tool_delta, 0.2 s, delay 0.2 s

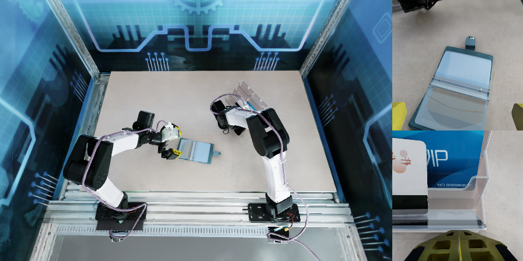R 227 936 575, 63 67 40, 56 -3 -83, 0. L -80 866 433, 86 51 5, 7 -1 -100, 93. Camera 953, -1 87 50, 100 1 0

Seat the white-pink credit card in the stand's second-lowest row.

R507499510504500499500 L500500500500500500501
